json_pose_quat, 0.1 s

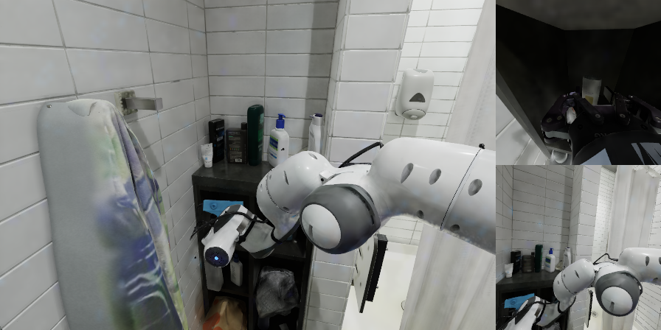R 728 484 102, 98 -2 -19, -2 -100 -1, 62. Camera -140 386 663, 92 3 -38, 4 -100 0
{"arm": {"position": [0.728, 0.484, 0.102], "rotation": [0.004, 0.770, -0.013, 0.637], "gripper": 0.062}}

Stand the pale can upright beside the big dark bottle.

{"arm": {"position": [0.730, 0.483, 0.099], "rotation": [0.010, 0.778, -0.013, 0.628], "gripper": 0.063}}
